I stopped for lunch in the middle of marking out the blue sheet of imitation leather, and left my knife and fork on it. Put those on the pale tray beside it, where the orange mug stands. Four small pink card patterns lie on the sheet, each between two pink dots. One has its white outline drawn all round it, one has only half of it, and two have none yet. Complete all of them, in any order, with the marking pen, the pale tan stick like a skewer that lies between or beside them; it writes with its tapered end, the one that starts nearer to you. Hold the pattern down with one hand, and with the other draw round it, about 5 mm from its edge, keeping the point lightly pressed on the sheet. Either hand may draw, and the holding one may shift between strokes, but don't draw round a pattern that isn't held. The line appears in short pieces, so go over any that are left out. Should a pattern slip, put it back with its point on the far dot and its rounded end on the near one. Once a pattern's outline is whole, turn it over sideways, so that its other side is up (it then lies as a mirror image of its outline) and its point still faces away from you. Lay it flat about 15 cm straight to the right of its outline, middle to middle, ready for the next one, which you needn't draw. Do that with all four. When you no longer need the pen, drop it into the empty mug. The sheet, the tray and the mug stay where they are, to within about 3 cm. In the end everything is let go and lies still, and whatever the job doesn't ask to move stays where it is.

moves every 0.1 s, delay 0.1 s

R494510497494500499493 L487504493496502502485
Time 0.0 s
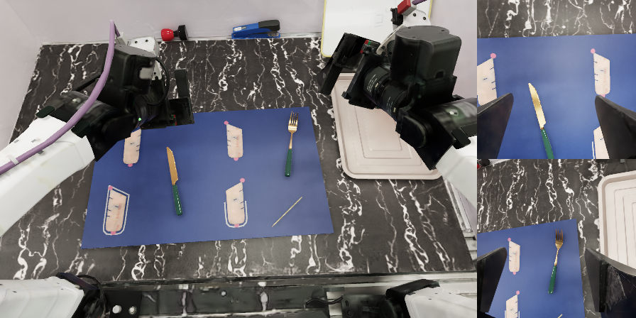C564 R550618348486547587594533498091 L462636344511567573599485499091

R489519493488500497493 L474508487491504503485
R486525492485500496495 L466510482488506505489
R485525493483500495491 L457510479487507506484
R488520494484501495492 L457508475486509506485
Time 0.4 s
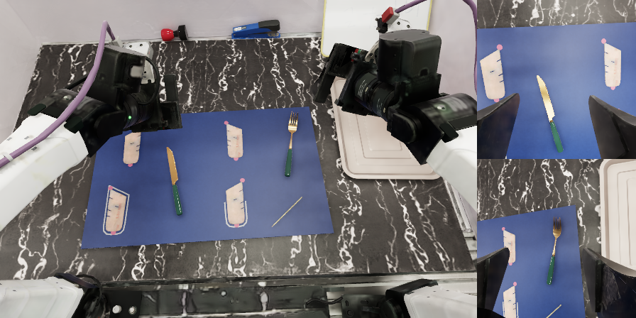C564 R546626346485559579596529496083 L454640341510575566599488498073

R493516495485502495494 L462505474487510505488
R493519494484502495491 L461506473487510506484
R492522493483502495491 L461506473486511506484
R492522493484502495493 L463504475487511505489
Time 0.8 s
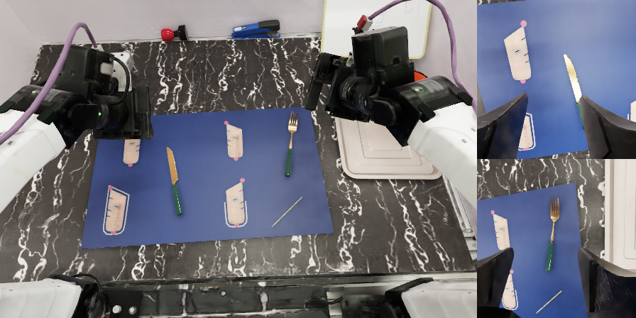C564 R543634345488572568597524492069 L442644335509584553600493494047

R492524492483501495491 L461503475487511505484
R492525491482501494492 L461502476487512505485
R492522493484501494494 L463501478488512505489
R490523492483501494491 L462502479488512505484
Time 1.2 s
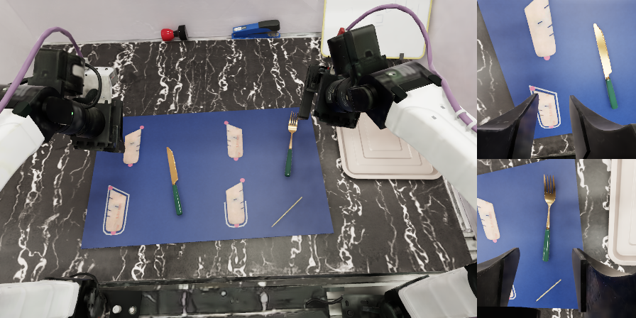C564 R541643343491584554598517488061 L429647327508591540599496488031

R490524490482501494492 L462505479487512505484
R492521491483501494494 L463505480487511505488
R492520491483501494491 L462505480486511505484
R493518490483501495491 L464503481487511504485
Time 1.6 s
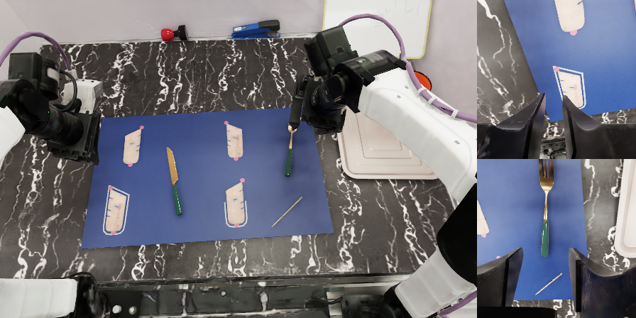C564 R538652341497593537599509486048 L417651321506597525598499481004

R493514490484501496493 L467502483488510504492
R494510490487500496500 L473501485490509503500
R494510489489500497500 L483498490494507502500
R493510489491500497500 L489495495497505502500
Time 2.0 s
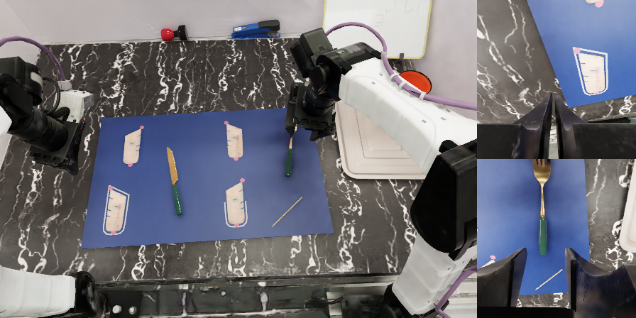C564 R536657340500597525599504485044 L410653317506599516597498475000

R491509491492500498500 L493493498499503502500
R492509492493500498500 L494493499
R492506494494500499500 L494493500
R493505494495501499500 L494493500
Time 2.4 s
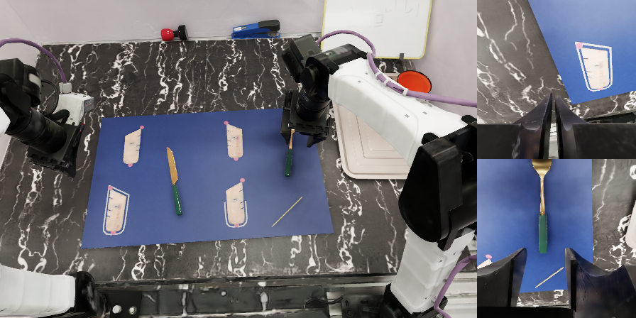C564 R535661338501598519599502485044 L410652317506599516596499473000

R493504495496501499500 L495494500
R493504495496501499500 L496497499
R493503495496500499500 L498499499
R495501496497500499500
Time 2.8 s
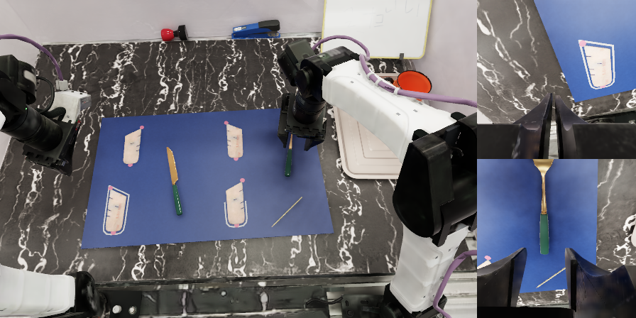C564 R534663338502599516599501485044 L409651317505599515596500472000

R496498497
R497497497
R497497498
R497496498
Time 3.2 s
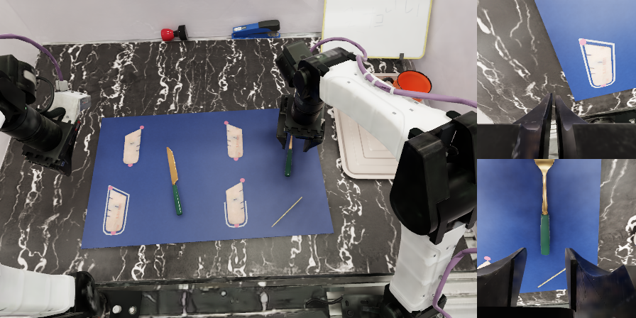C564 R533663338502599516599501485044 L409651316505599515596500472000

R497497498
R499499497
R501500498
R501501499
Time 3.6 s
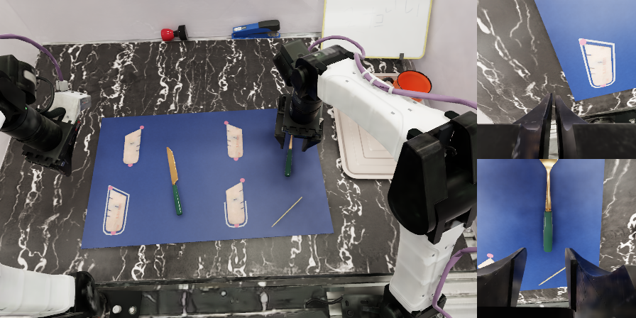C564 R532662337502599515599500485044 L409651316505599515596499472000

hold
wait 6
R500509501501501500500
R500517501501502500500
R501525500501503499500
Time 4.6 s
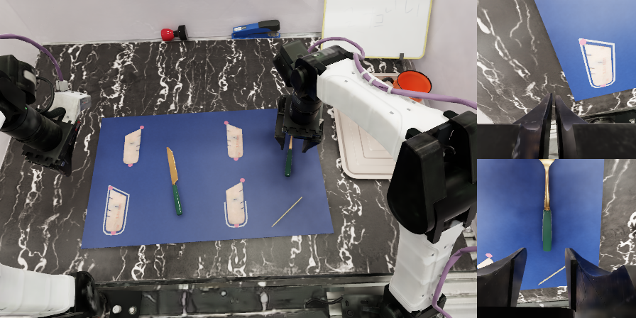C564 R532663337502599515599501484044 L409651316505599515596499472000

R502532497500503498500
R503532496499503498500
R504529498
R504524499
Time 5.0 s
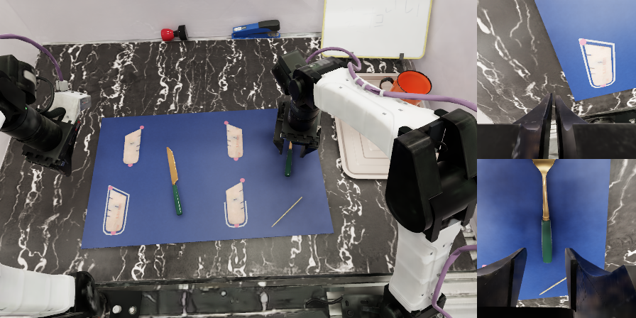C564 R532670336503599514598500482044 L409651316505599515596499472000

R504520499
R504518499
R504517499
R502514500
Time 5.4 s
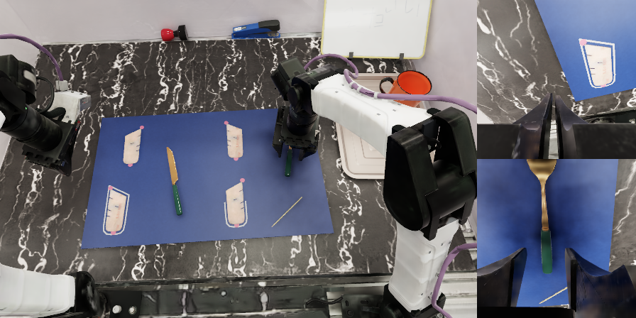C564 R532674337502599515598501482044 L409651317505599515596500472000

R500512501500500499500
R500509500500500499494
R500507500501500499494
R501505499501500500495
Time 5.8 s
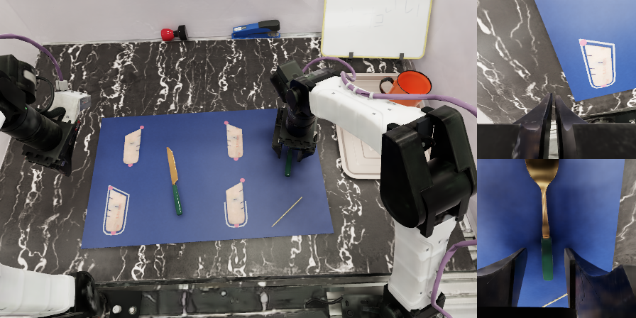C564 R532676337502599515598501482039 L409651317505599515596500472000

R501504499
R502504498
R502504497
R502504496499500499490
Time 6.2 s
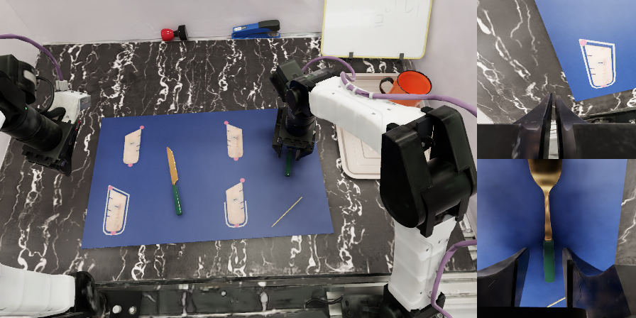C564 R532676338502599516598501482039 L409651317505599515596500472000

R502504496499500499490
R501504496499500499492
R499504497
R499504497
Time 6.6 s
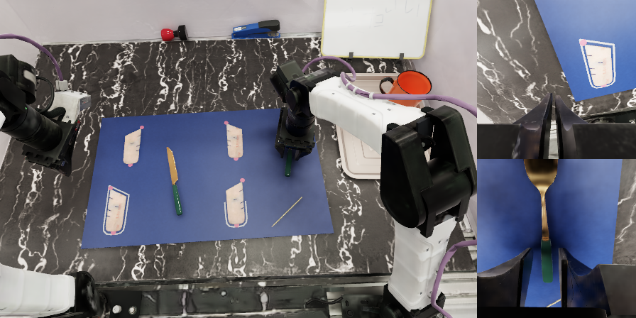C564 R532676338503599516598500481029 L409651317505599515596500472000

R499504497
R500504497499499500483
R499504497499499500483
R499504497499499500487
R499504497
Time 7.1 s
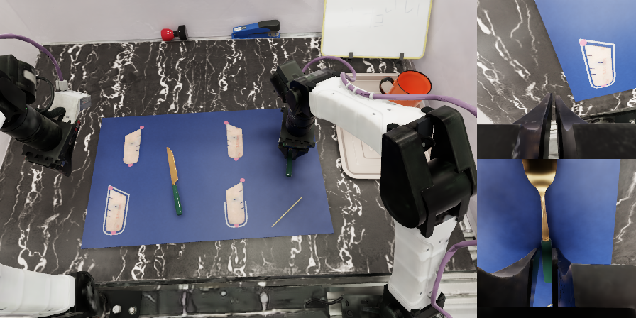C564 R533676338504599516598499481013 L409651317505599515596500472000

R498504497
R498504497
R499504497499500501487
R498504497499499501487
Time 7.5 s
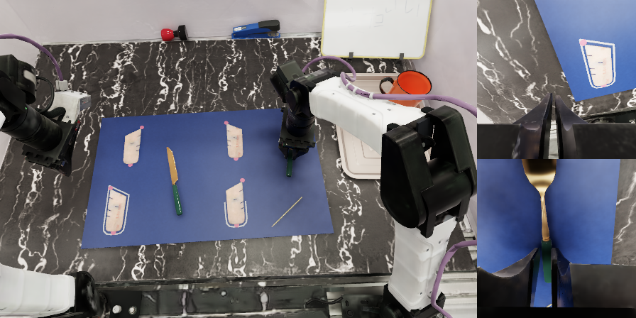C564 R533676338504599516598499481012 L409651317505599515596500472000

R498504497499499501489
R498504497499499501489
R498504497499499501489
R498504497
R498504497
R498491497
R498479497
R498466497
R498454497
R497457500
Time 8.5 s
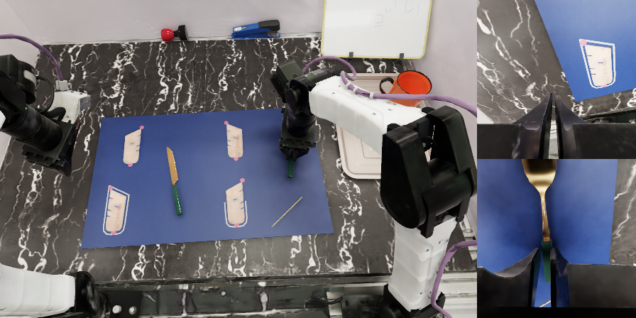C564 R533673337505599514598498482012 L409651317505599515596500472000

R498465501
R499475498
R499477499
R498477501503500503490
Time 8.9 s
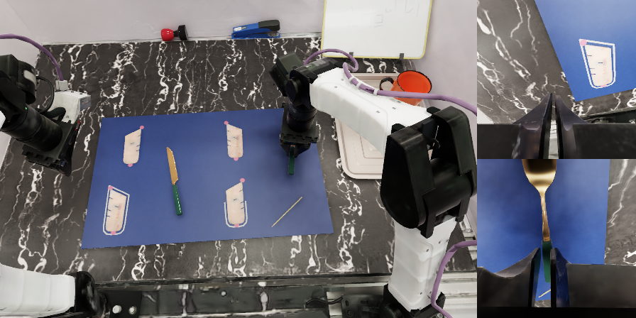C564 R533670336506599512598497482012 L409651317505599515596500472000

R497476503503500503490
R497477503504500503490
R497481504504500502490
R499490502
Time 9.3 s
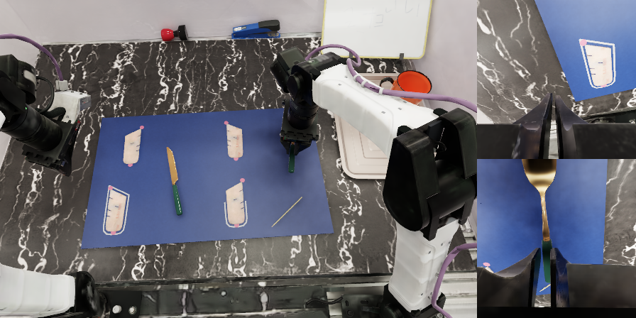C564 R532665337503599515598500482012 L409651317505599515596500472000

hold
R500505500
R500506500
R500506500
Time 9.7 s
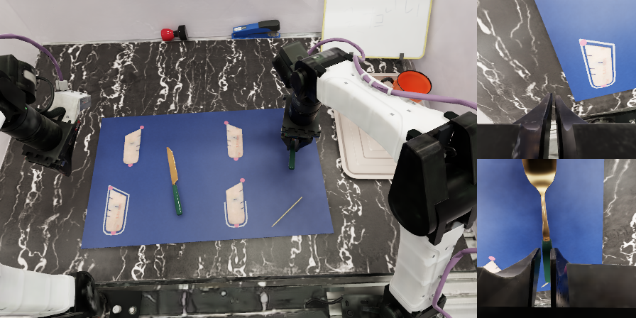C564 R532663337503599516598500482012 L409651317505599515596500472000

R500506500
R500506500
R500505500
R500505500
R501505500
R501505500
R501505500
R501504500
R501503501
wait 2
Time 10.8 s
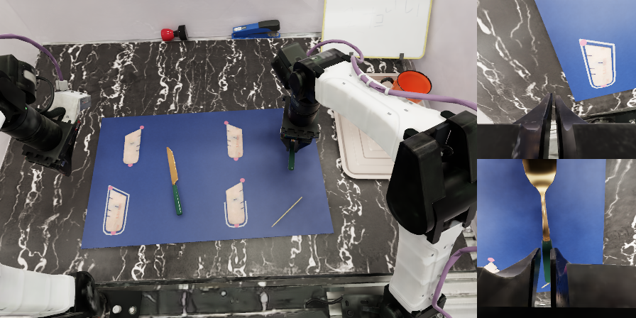C564 R532664337503599515598500482012 L409651317505599515596500472000

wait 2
R515497503500499500490
R529494507500497500490
R542491510500496500490
R537491508500496500490
R537490507500494501490
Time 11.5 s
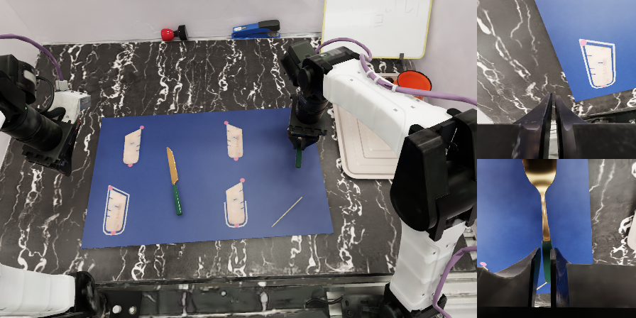C564 R541665340504599515598499481012 L409651317505599515596500472000

R535490506501491502490
R536490505501489502490
R541489507501489502490
R546488510502490502490
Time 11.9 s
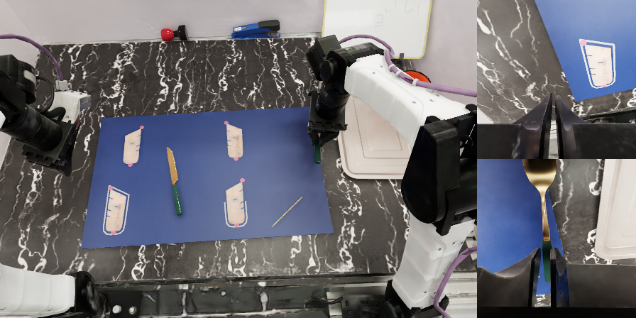C564 R553665343504599513599498485012 L409651317505599515596500472000

R543487511503490502490
R541492511503489502490
R538496511503489502490
R530498510503489503490
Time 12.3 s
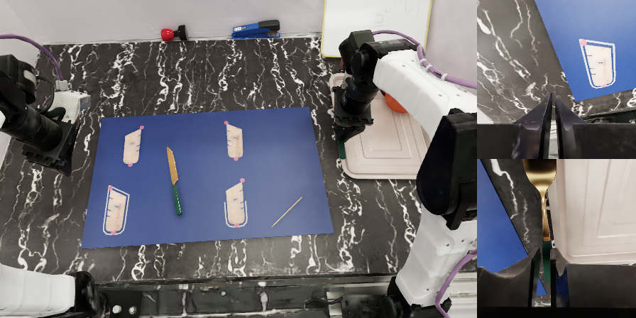C564 R565665345503599513599498489012 L409651317505599515596500472000

R523506509503491502490
R516512507502491502490
R511517505501492502490
R509519503500493502490
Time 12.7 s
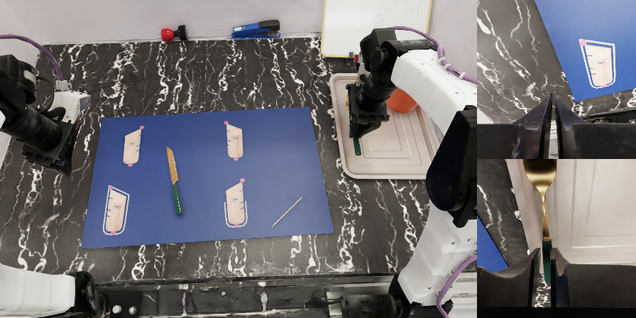C564 R572668347502599515600499495012 L409651317505599515596500472000

R507515502500495502490
R505512502500496502490
R503510501501497502490
R502510501501497502490
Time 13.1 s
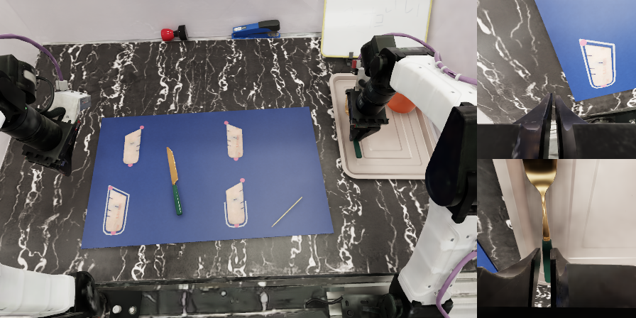C564 R573671348502599516600499496012 L409651317505599515596500472000

R502511499500497502490
R502511500500497502490
R502511501500498502490
R502509499
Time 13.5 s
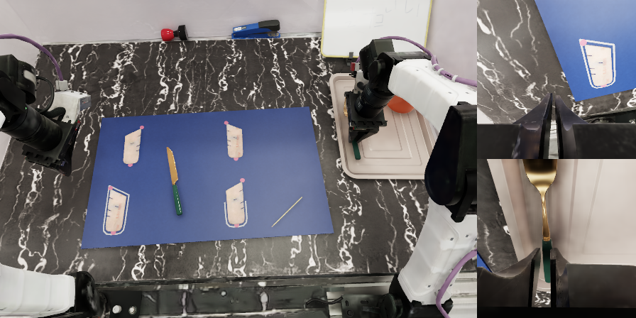C564 R573674348502599516600499497012 L409651317505599515596500472000

R501506499
R501503499
R501502499
R501502499
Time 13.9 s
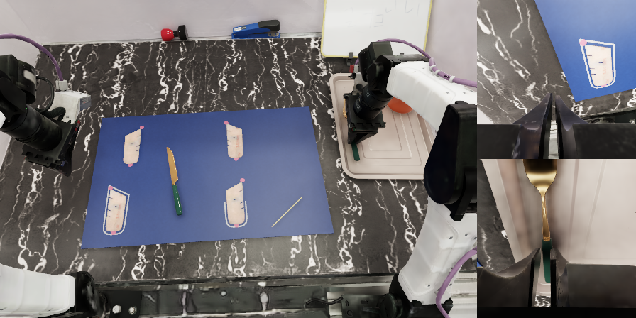C564 R573675348502599516600499497012 L409651317505599515596500472000

R501502499
R501502498
R501501498
R501501499
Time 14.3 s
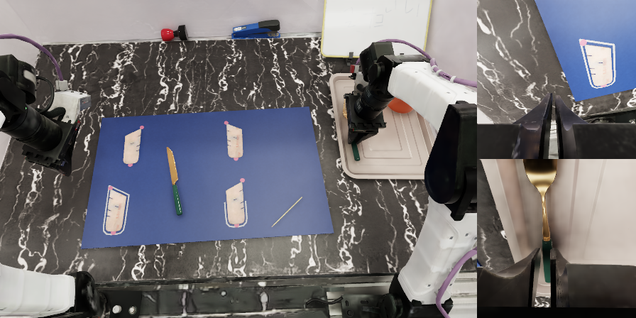C564 R574676348500599516600500497012 L409651317505599515596500472000

hold
hold
hold
R500499500500500500524
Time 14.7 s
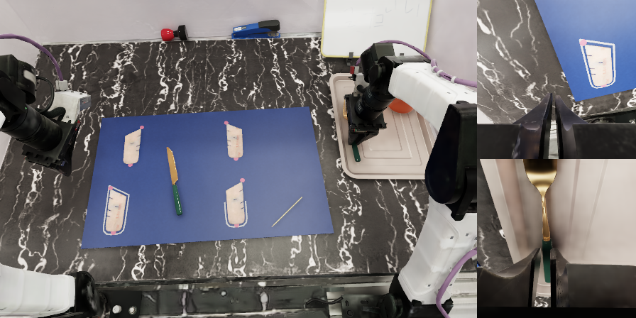C564 R574676348500599515600501498011 L409651317505599515596500472000

R500499500500500500524
R500499500500500500521
hold
hold
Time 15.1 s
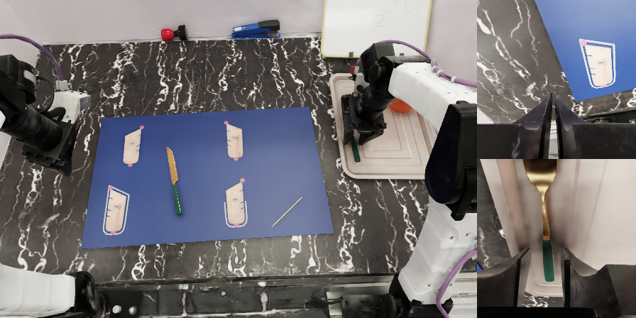C564 R574676348500599515600501498034 L409651317505599515596500472000

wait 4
R500485500
R500470500
R482456495501499500500
R465448491503498500500
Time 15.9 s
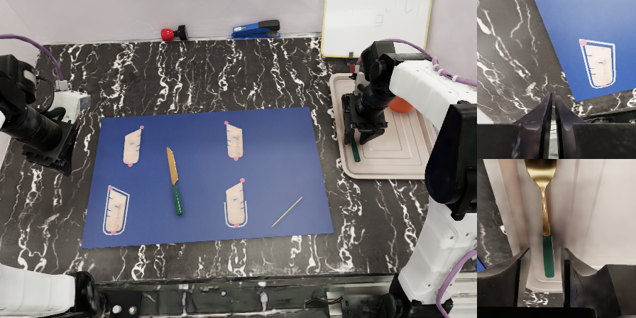C564 R574672348500599515600501498034 L409651317505599515596500472000

R453454483503497501500
R445459481504497501500
R449467484504499502500
R455477485504501502500
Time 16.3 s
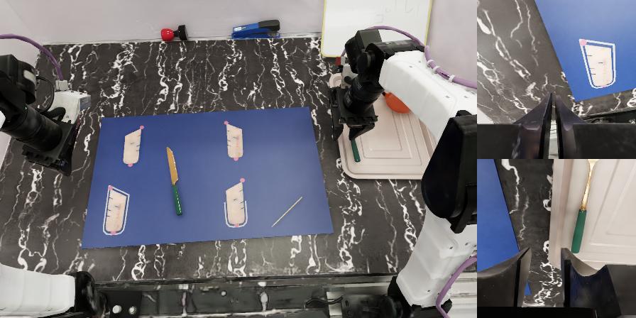C564 R559663344497599516600502506034 L409651317505599515596500472000

R457484484503502501500
R456487484504501501500
R453488482504501501500
R454490482504501501500
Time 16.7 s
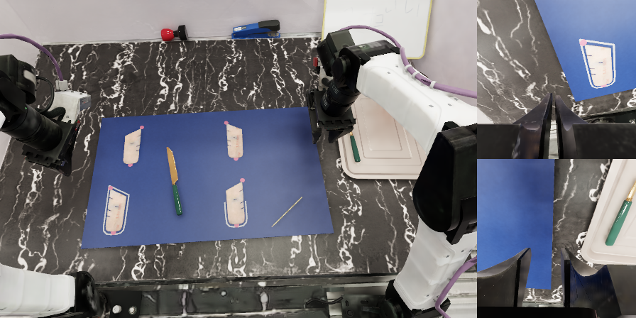C564 R544661339495599516599503509034 L409651317505599515596500472000

R455490484505501501500
R470490490505502500500
R469490491506503501500
R467489491507503501500
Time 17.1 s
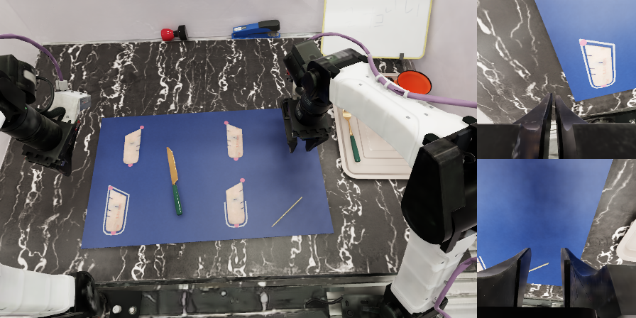C564 R533661335494598516599504512034 L409651317505599515596500472000

R459489489507502501500
R466489491507501501500
R465489492506501501505
R465489495507502502505
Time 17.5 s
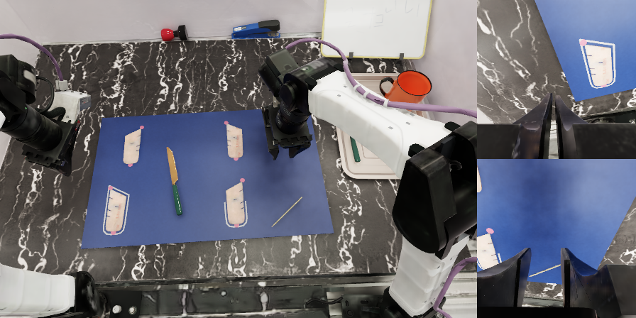C564 R522661330493598518599504515037 L409651317505599515596500472000

R459489494507502502500
R466491497507502502500
R461493495506501501500
R462497495505502501500
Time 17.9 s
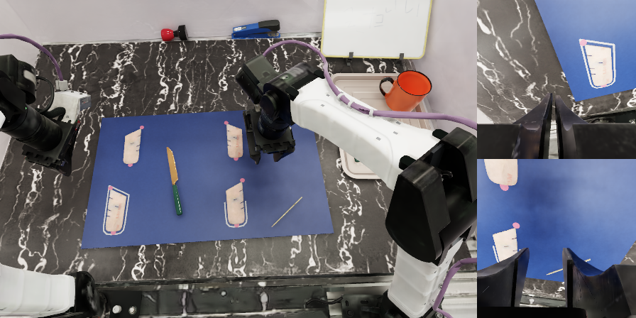C564 R513659327491597521598506518039 L409651317505599515596500472000

R456498494505501500500
R466499494504501500500
R465499492504501500500
R466498492504502500500
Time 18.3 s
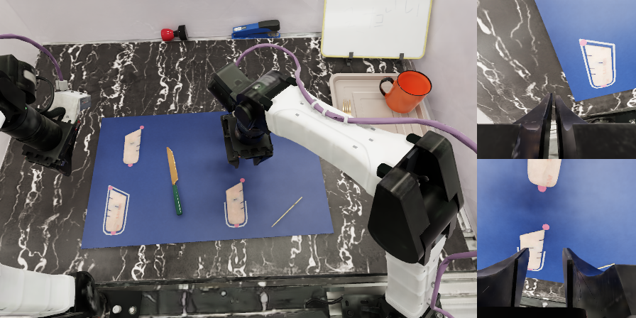C564 R501659324489597523598507521039 L409651317505599515596500472000

R458497491504502500500
R467498493504502500500
R465500489503501499500
R467500489503501499500
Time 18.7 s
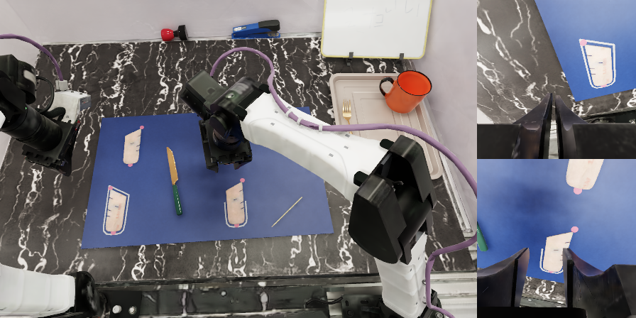C564 R489659321487596525597507523039 L409651317505599515596500472000

R461499490504501500500
R456501487504500500500
R458502484503500499500
R467502489503502499500
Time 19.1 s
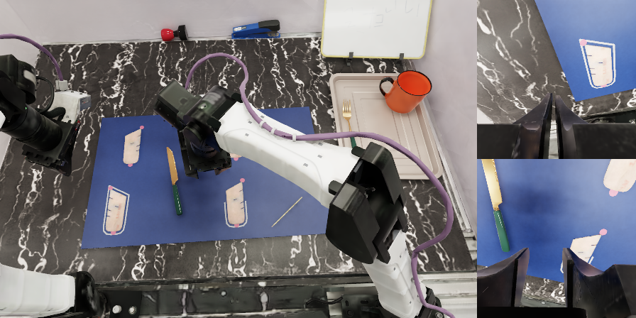C564 R477659318484595526596509526039 L409651317505599515596500472000

R474503491503503498500
R481504493503504498500
R482503494503503498500
R486503494503503498500
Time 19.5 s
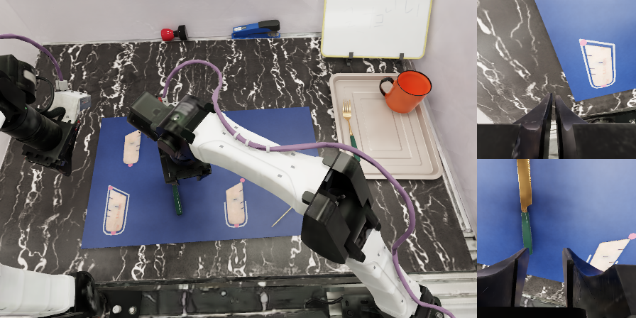C564 R469661316484595527596508527039 L409651317505599515596500472000

R488503494502503498500
R490502495502503499500
R490501497503503499500
R490502496503502499500
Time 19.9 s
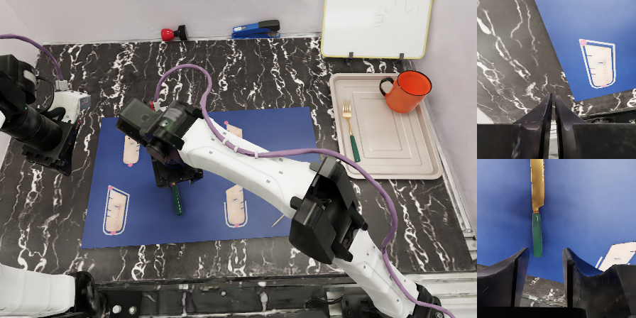C564 R466662315485595527596508527039 L409651317505599515596500472000

R489502496503502499500
R489502496503502499500
R490502496502502499500
R493501497502502499500
